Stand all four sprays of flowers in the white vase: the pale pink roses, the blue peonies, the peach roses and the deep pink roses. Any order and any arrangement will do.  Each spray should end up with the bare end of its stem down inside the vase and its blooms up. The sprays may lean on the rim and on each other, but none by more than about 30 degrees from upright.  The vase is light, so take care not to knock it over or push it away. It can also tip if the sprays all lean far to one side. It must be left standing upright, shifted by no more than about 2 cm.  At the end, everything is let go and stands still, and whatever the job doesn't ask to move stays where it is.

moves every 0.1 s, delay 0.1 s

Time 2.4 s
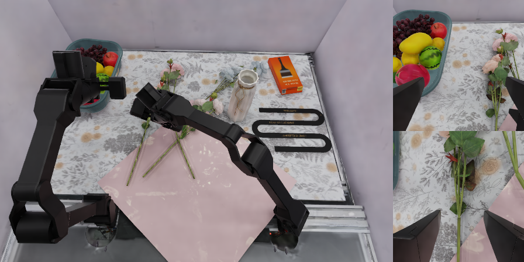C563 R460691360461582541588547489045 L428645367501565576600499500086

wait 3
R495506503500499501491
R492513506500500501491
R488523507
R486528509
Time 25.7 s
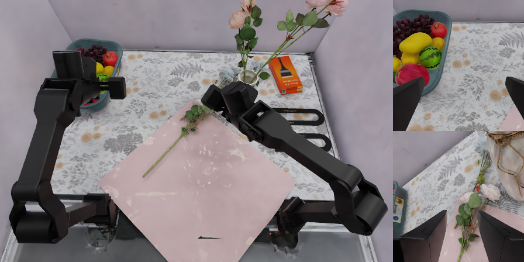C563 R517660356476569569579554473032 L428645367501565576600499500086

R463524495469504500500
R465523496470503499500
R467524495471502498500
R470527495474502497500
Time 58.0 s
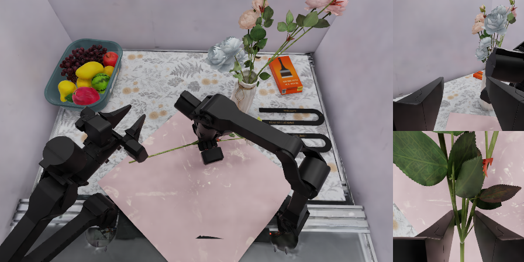C563 R507677332491597521531523408016 L465623327558498581581499442045

R543445501530491503490
R541444504530489502490
R540444507530488501490
R534446511528487499490
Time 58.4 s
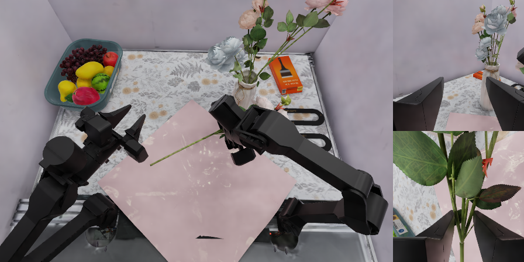C563 R524654332483580557541558430016 L465623327558498581581499442045

R530449513527486497490
R525450515527487493490
R522450514527489491490
R519451513527490488490
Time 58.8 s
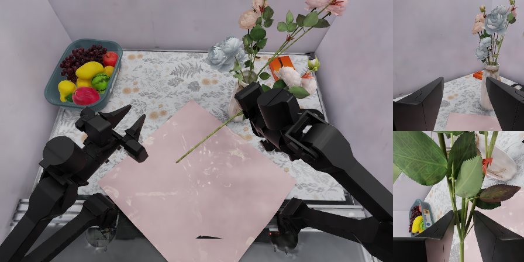C563 R537631338473553580558575469016 L465623327558498581581499442045

R519450512527491487490
R517451511527492485490
R516450510527493484490
R515450509526494482490
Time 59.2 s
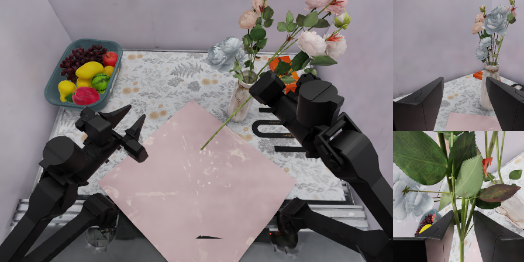C563 R543614343471530591573568500016 L465623327558498581581499442045

R516450509526494481490
R515451508525495480490
R514452508525496479490
R513453507524498479490
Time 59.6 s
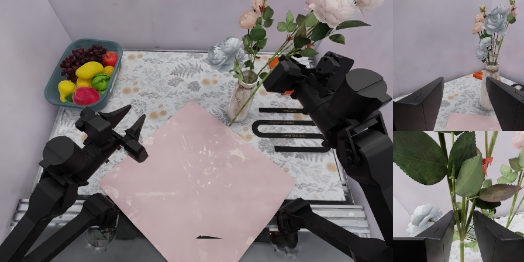C563 R551593347469504595588537528016 L465623327558498581581499442045

R513456507523499479490
R509468505516499485490
R507478503511500490490
R502490501505500496490
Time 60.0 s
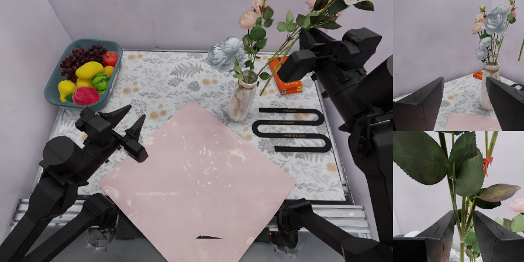C563 R555580350466490593593511535016 L465623327558498581581499442045

R501497500
hold
hold
hold
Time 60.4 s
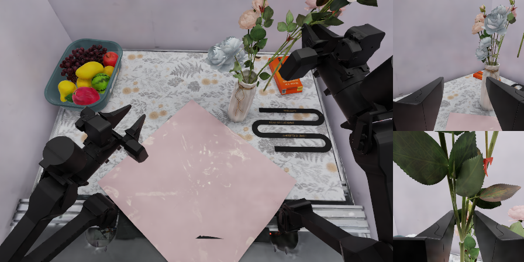C563 R555578350465488593593507536016 L465623327558498581581499442045

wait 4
R497499509499501499490
R494497516
R487496533498502498490
R483495547496504498490
R483502547496504498490
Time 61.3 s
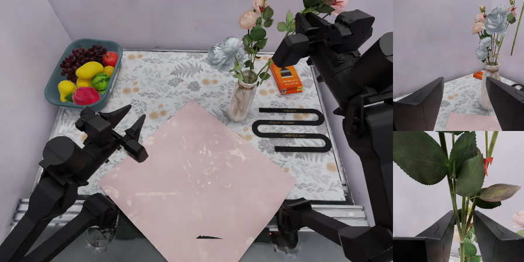C563 R551577362468492594594507533016 L465623327558498581581499442045

R485511542497504497490
R491521525499502498490
R496526511
R500529502
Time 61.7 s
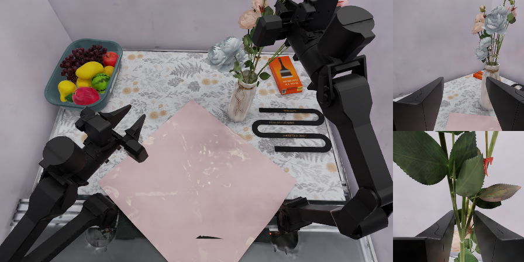C563 R547585374471495596596505529016 L465623327558498581581499442045

R501527498
R500529499
R499530501
R499530501
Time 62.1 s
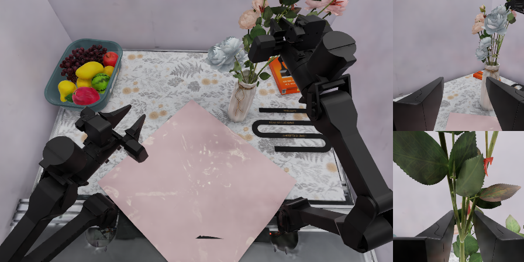C563 R547596374471495596596505529016 L465623327558498581581499442045

R500529500
R501531497503500500490
R501533495505500501490
R501535495506500501490
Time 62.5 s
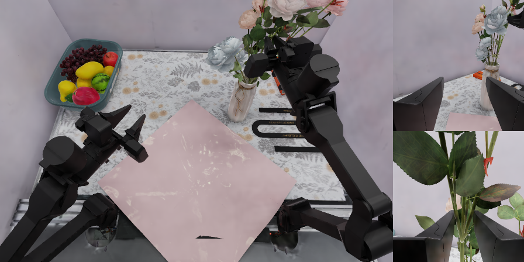C563 R547607373471493596596505529016 L465623327558498581581499442045

R502535496505500501490
R501536498504500501490
R500535499504500501490
R500535501504500501490
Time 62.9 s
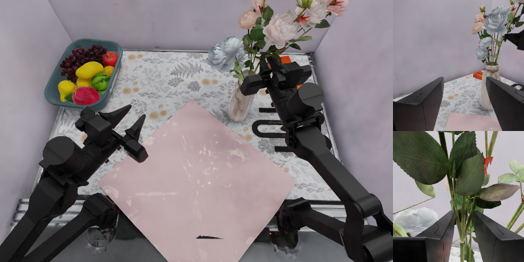C563 R548621371471486595595505529016 L465623327558498581581499442045

R500535502
R499533503502500501490
R499533505
R499528504502500500490
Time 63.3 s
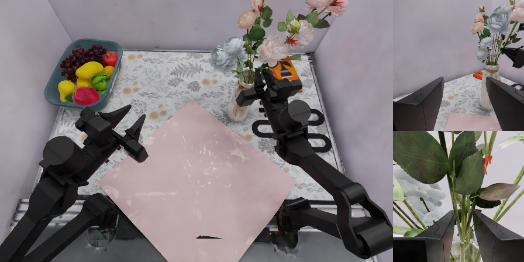C563 R548637372472482594595505530016 L465623327558498581581499442045

R499522503
R500516503
R500512502
R500507501
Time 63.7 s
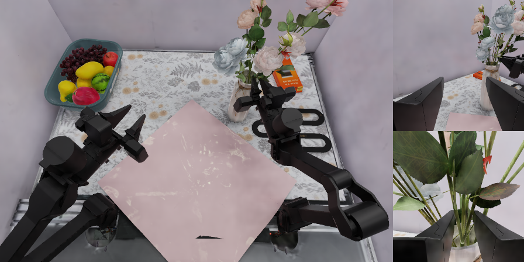C563 R547644373472481594595504530016 L465623327558498581581499442045

R500502500
hold
hold
R501500500500500500520
R503500500500500500520
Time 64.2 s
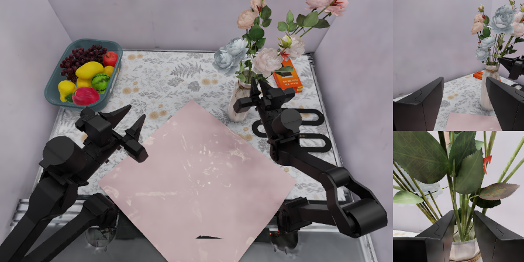C563 R548645373472481594595504530017 L465623327558498581581499442045

R502500500500500500519
hold
hold
hold
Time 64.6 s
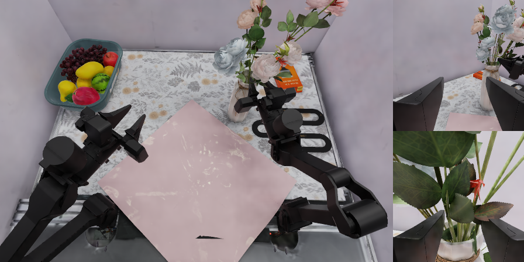C563 R548645373472481594595504530036 L465623327558498581581499442045

hold
R502500493
R504500487
R508500476
R510501467
R513502460
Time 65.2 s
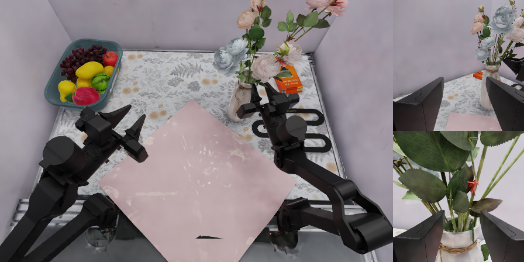C563 R550644366471481594595504530036 L465623327558498581581499442045

R515501456
R514500458
R512500461
R510500471
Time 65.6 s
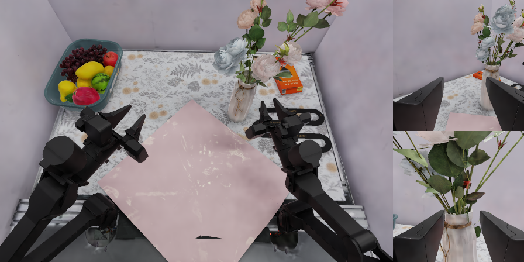C563 R556644347471480594595504530036 L465623327558498581581499442045

R508501479
R503501489
R501500496
hold
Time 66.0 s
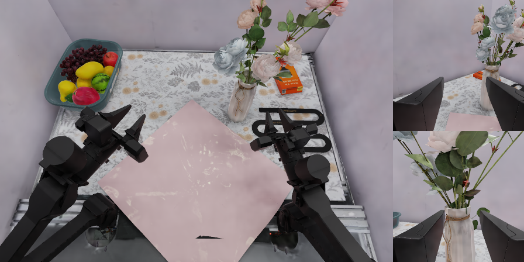C563 R557644342471481594595504530036 L465623327558498581581499442045

hold
hold
hold
hold
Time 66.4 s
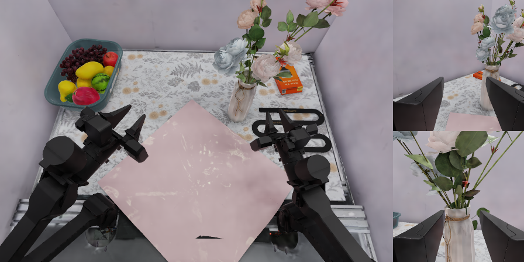C563 R558644342471481594595504530036 L465623327558498581581499442045

hold
hold
hold
hold
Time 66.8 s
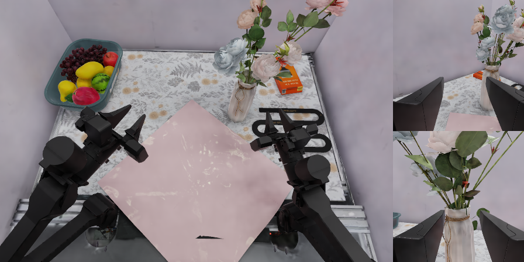C563 R558644342471480594595504530036 L465623327558498581581499442045

hold
hold
hold
hold
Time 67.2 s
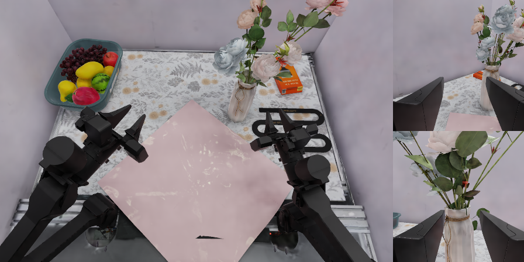C563 R558644342471480594595504530036 L465623327558498581581499442045

hold
hold
hold
hold
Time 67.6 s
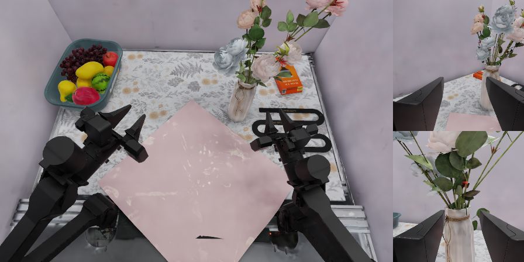C563 R558644342471480594595504530036 L465623327558498581581499442045

done
